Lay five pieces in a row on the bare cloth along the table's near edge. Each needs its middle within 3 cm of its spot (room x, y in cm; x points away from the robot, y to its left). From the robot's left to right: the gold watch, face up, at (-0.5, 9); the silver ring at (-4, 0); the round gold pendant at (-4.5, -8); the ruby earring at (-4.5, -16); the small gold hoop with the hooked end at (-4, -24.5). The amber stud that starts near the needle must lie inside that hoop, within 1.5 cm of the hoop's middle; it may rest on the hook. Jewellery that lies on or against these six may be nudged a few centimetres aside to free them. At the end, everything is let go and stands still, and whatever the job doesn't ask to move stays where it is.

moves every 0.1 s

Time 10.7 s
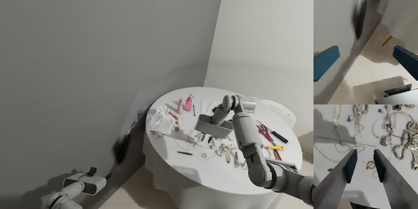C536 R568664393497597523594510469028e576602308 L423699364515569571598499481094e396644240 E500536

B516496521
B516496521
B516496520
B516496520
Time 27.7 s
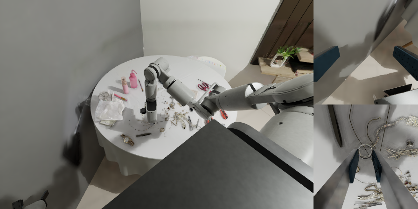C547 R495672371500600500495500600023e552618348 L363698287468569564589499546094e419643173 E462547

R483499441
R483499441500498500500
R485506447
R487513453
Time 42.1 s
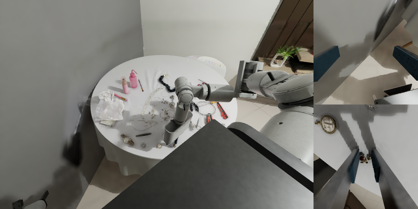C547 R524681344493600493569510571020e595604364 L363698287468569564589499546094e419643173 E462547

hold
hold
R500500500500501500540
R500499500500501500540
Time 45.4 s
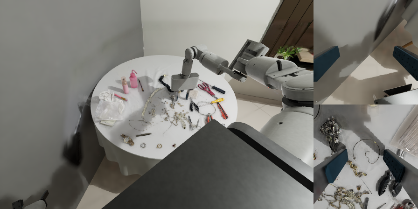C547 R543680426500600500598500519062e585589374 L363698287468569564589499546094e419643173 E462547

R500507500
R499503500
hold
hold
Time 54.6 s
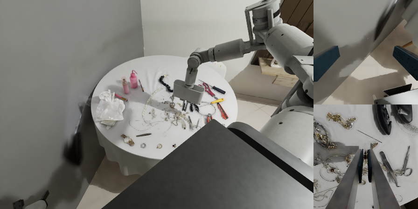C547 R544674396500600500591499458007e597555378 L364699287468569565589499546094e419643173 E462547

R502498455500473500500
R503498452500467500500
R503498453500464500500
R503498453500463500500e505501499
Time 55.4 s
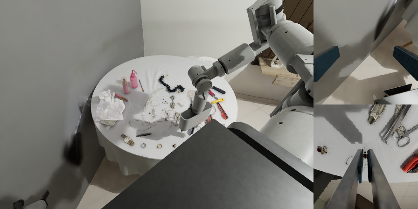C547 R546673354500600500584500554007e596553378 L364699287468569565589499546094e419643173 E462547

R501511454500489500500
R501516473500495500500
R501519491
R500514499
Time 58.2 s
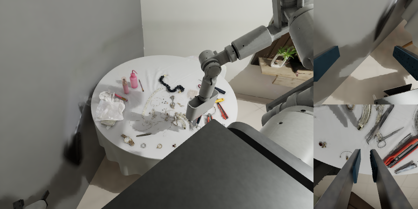C547 R552660363500600500580500559016e604537373 L364699287468569565589499546094e419643173 E462547

hold
hold
hold
hold
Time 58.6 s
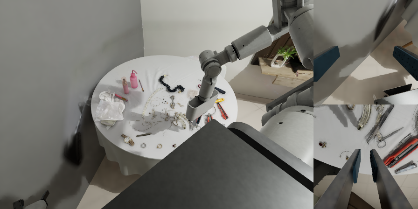C547 R552660363500600500580500559016e604537373 L364699287468569565589499546094e419643173 E462547

hold
hold
hold
hold
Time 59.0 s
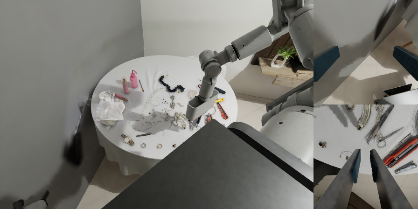C547 R552660363500600500580500559016e604537373 L364699287468569565589499546094e419643173 E462547

done
